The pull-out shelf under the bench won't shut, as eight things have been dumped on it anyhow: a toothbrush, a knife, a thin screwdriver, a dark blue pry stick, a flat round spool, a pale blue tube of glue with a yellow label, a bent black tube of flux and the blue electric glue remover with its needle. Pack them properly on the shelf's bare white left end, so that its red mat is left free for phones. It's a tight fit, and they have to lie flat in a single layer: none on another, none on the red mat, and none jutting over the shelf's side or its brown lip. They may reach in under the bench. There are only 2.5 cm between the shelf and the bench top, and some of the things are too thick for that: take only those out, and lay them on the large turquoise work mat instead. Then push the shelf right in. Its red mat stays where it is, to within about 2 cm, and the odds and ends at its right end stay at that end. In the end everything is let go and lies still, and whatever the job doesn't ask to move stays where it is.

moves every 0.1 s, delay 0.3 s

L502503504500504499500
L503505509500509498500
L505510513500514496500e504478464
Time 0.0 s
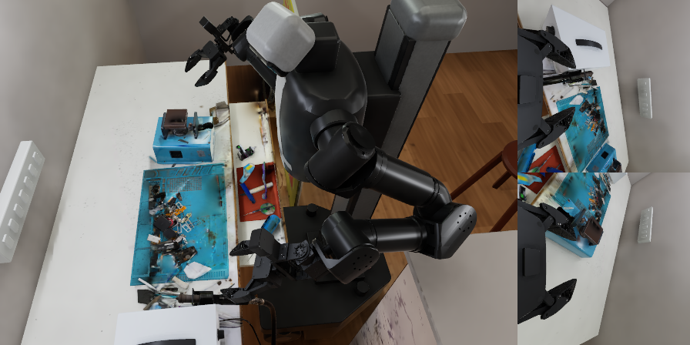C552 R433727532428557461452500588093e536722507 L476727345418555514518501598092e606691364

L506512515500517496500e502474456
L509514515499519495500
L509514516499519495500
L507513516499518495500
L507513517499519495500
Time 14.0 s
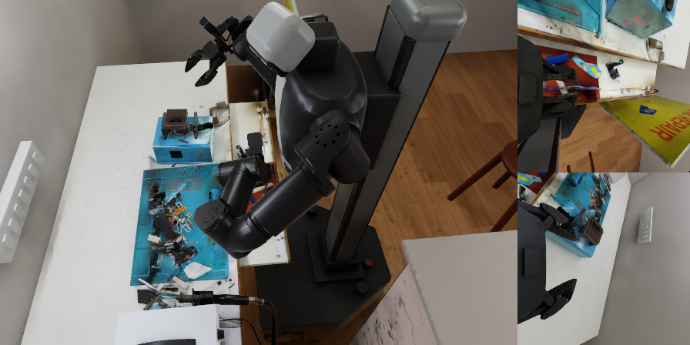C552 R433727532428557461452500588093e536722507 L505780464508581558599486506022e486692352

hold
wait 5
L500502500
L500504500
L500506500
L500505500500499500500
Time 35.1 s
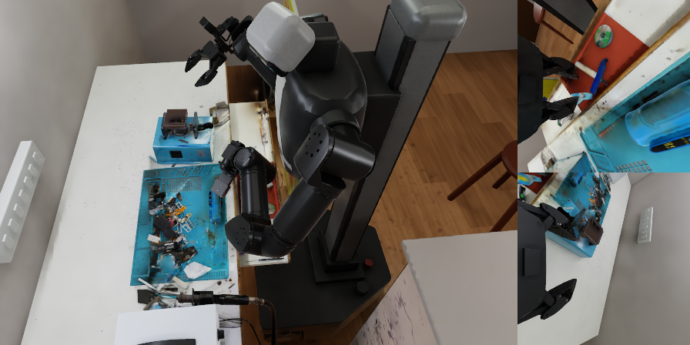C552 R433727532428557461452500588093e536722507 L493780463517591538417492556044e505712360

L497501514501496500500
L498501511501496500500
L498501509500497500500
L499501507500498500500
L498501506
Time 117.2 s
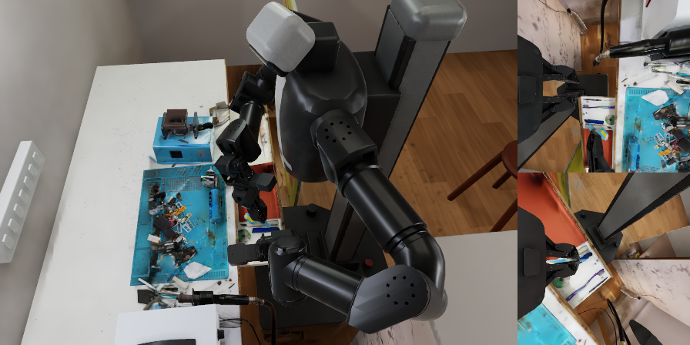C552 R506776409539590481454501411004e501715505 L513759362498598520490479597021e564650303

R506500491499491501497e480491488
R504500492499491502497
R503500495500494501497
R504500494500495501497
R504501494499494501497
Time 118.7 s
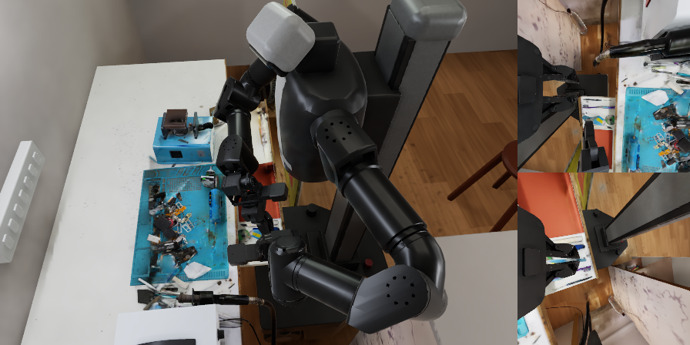C552 R513776399540591491485496401004e488710491 L513759362498598520490479597021e564650303

R503502497500497500497
R502502497500497501497
R502503498
R501503497500497501497
R501503497e495495495
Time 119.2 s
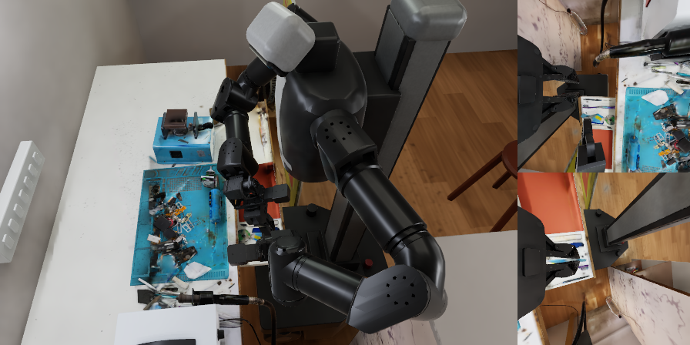C552 R514777397540592492491496400003e486708488 L513759362498598520490479597021e564650303

R500502498e495496497
hold
hold
hold
hold
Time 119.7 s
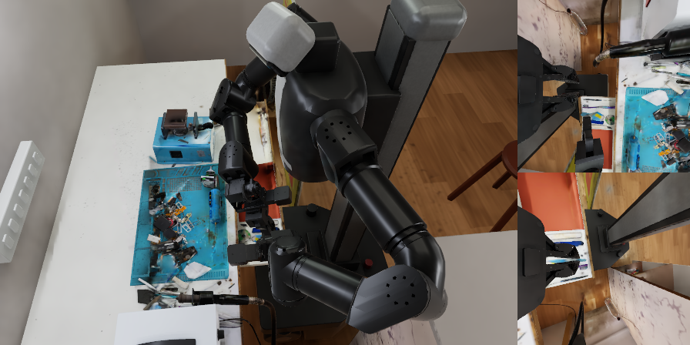C552 R514778397539592494494496400003e485707486 L513759362498598520490479597021e564650303

R501501500498499500497
R502503500497499500497
R501504502
R502503501498499500497
R501504501497498500497
R501504501
R501504501498500500497
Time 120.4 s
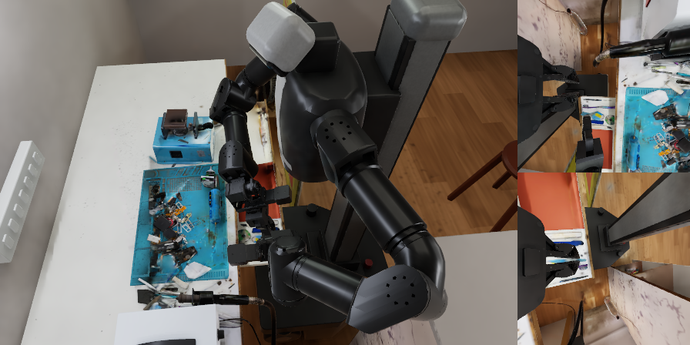C552 R515779397539592492495493400003e485707487 L513759362498598520490479597021e564650303

R502504501497499500497
R502504502
R501502501499500500527
R500501500499500500527
R500501500499500500522
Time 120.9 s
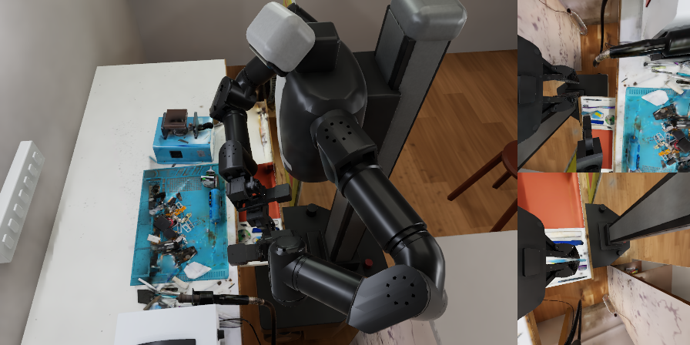C552 R515780397539591489497489401003e485707489 L513759362498598520490479597021e564650303

R500500500499500500509
hold
hold
hold
hold
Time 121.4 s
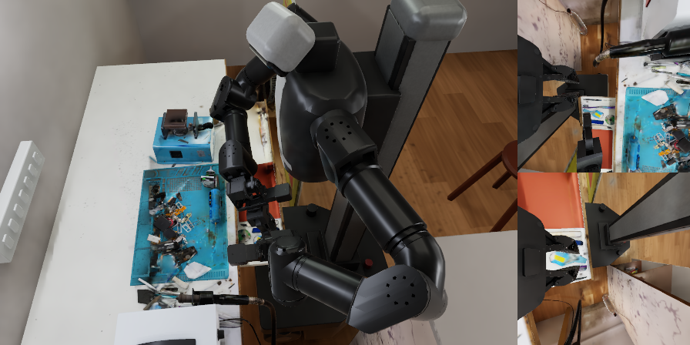C552 R515781397539591488497488401029e485708490 L513759362498598520490479597021e564650303

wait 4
R499490500505500499500
R497480500509499497500
R487471508508498497500
R475471520507498498500
R477481519504499500500
R485490512
R491494512500499501500e487486510
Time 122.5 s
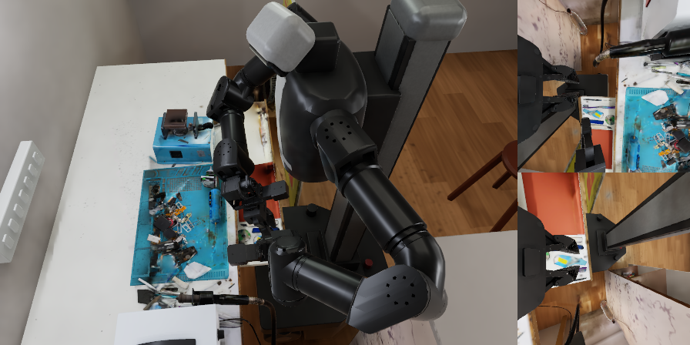C552 R513773400543590498499499400029e482705487 L513759362498598520490479597021e564650303

R490494511e485484509
R488495512501498501500
R491496512
R491496511500499501500
R491495511e490487509
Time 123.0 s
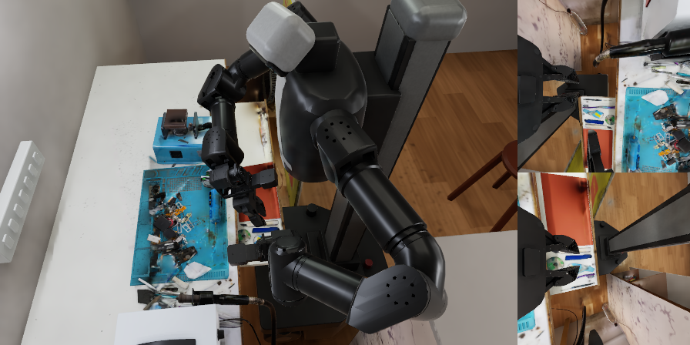C552 R506768407542591500500500400029e476699492 L513759362498598520490479597021e564650303

R490495511500498501500e489485508
R489496512
R491496512
R491495512501499501500
R490494511
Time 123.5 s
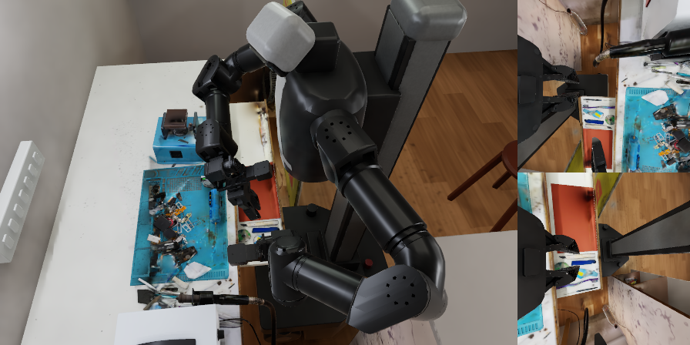C552 R501765412541591501503499400029e473694497 L513759362498598520490479597021e564650303

R491494510500499501500e492486507
R490495511e491485507
R489495512501498501500
R490496512
R491495512501499500500
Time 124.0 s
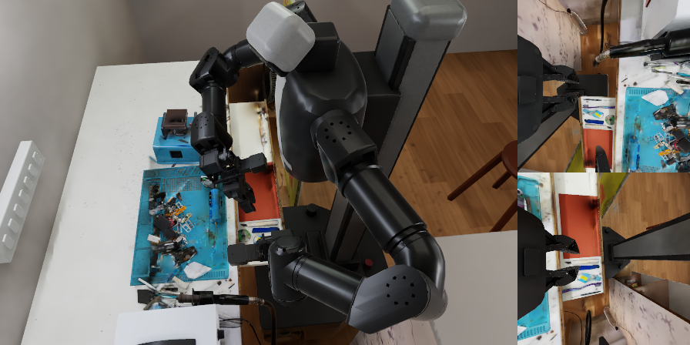C552 R497763417540592501504500400029e471691501 L513759362498598520490479597021e564650303

R491495512500499501500
R491495510
R491495509500499501500e494487505
R493496506e493486502
R494497507
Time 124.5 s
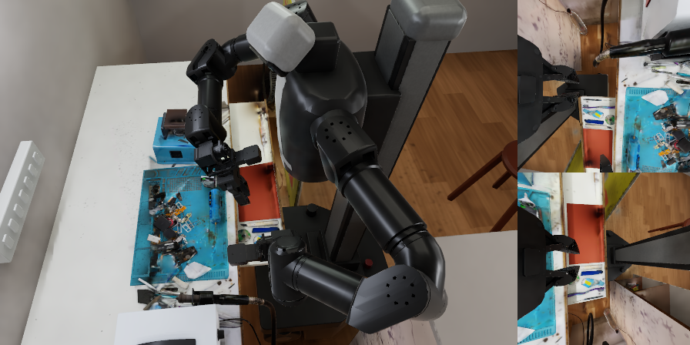C552 R492761423539592503507500400029e469686505 L513759362498598520490479597021e564650303

R495498508501499500500
R495498507
R495498507
R495498507501499500500
R495497506e496490502
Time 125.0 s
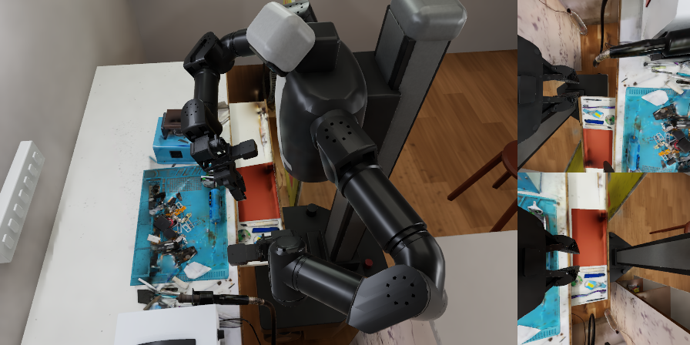C552 R489759426538592503508500400029e467682508 L513759362498598520490479597021e564650303

R495497505e496490502
R495498505
R497499505
R497499504500499501500
R497499504
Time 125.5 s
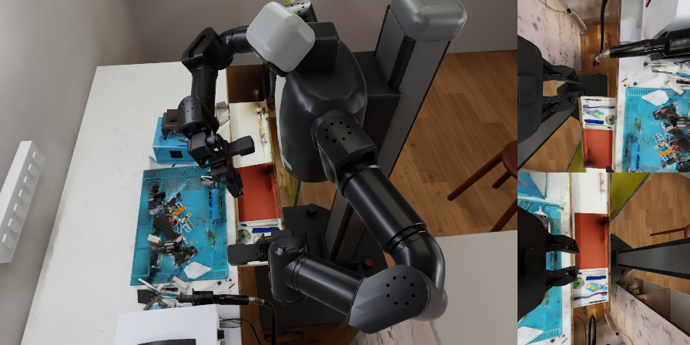C552 R487758428538592504509500400029e466679509 L513759362498598520490479597021e564650303

R497499504
R497499505
R497499505e497492502
R497498504e497491501
R497498505
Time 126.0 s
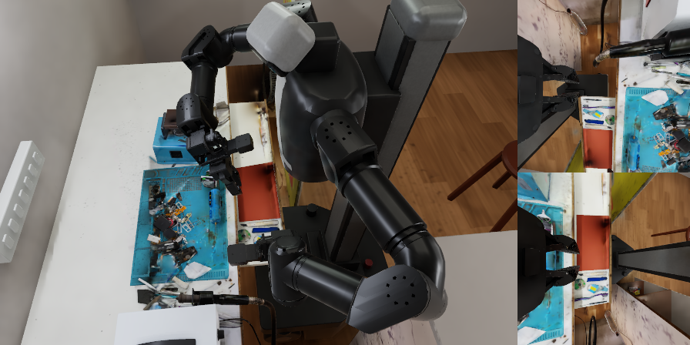C552 R486757430537593504510500400029e466678510 L513759362498598520490479597021e564650303

R498499504
R498499504
R499499502
hold
hold
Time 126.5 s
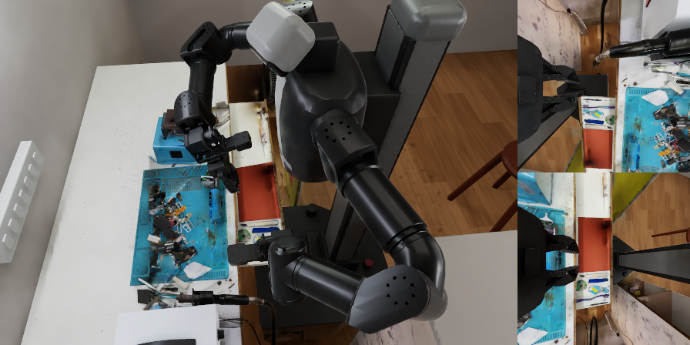C552 R484756431537593504510500401029e466676511 L513759362498598520490479597021e564650303

hold
L504508510499500502487
L508516519498500503487
L517520530498500502491
L518521531498500502500
L521520534499501501500
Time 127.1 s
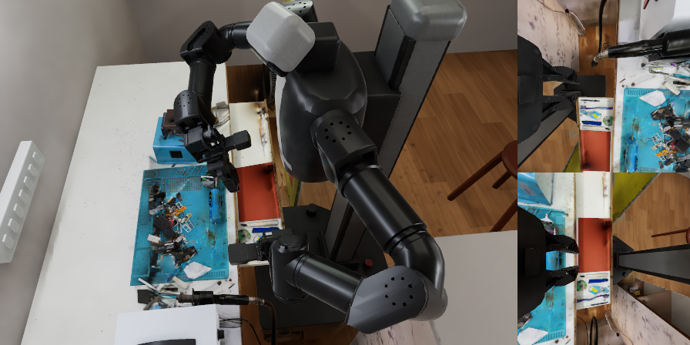C552 R484756431537593504510500400029e466676512 L513761363495598518490481598015e563651303

L521521532498501501500
L521522532498500501500
L522522533498501501500
L518514521
L517513519500501500500e478528509
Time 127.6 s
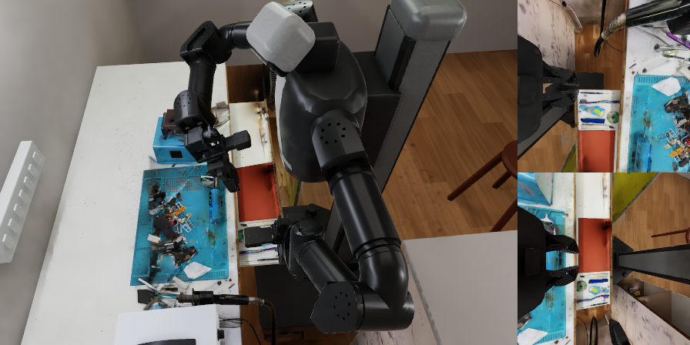C552 R484756432537593504510500400029e466676512 L518772377487598512490486599009e549659301

L510515518498499502500
L514516522499501501500
L511513519499501501500
L507508511
L505507509
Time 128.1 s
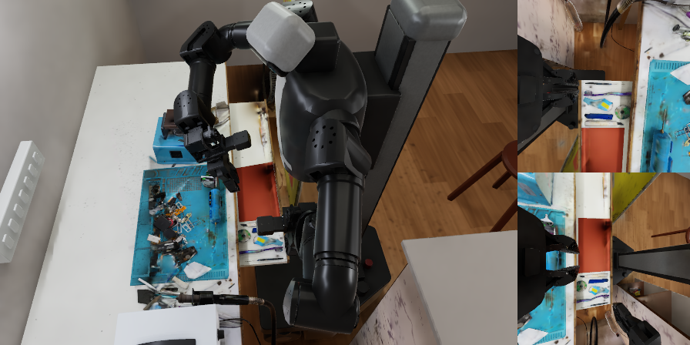C552 R484756432537593504510500400029e466676512 L524779387484598509490490599009e532674305

L502508506499500501500
L502508506
L502507506e502510505
L502505504e504507503
L502505503500500501500
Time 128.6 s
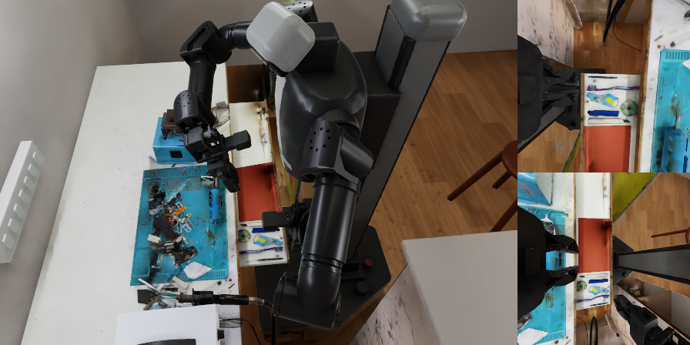C552 R484756432537593504510500400029e466676512 L526784392483598507490491599009e527684310

L501505503
L502505504
L501504504
L500502503
hold
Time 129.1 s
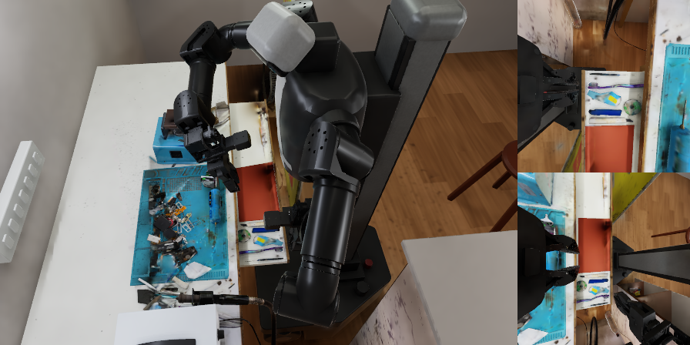C552 R484756432537593504510500400029e466676512 L527786393482598507490491599009e527687312

hold
hold
L495500500
L490500499
L479500499
L472500497
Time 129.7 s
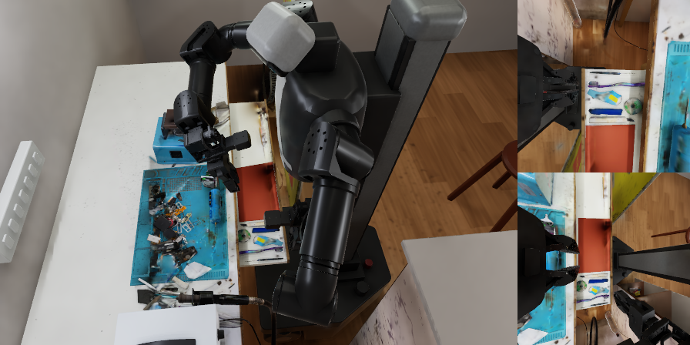C552 R484756432537593504510500400029e466676512 L527787394482598507490491599009e526688313

L461498497
L456498496499499503500
L455498496499500503500
L456499496e495492498
L457499496e496494498
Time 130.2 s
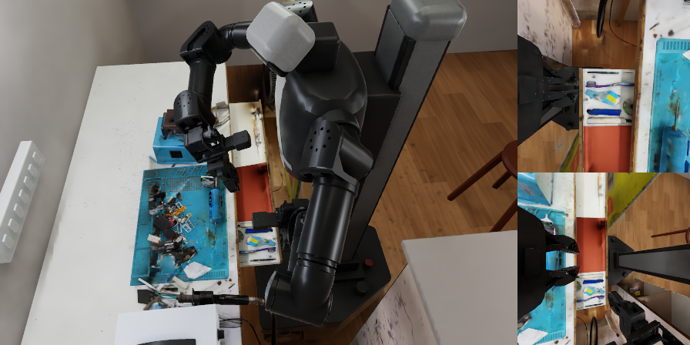C552 R484756432537593504510500400029e466676512 L518788393485599507490492599009e523685312

L457499496501499503500
L459498496
L464498495
L470498496
L476499498
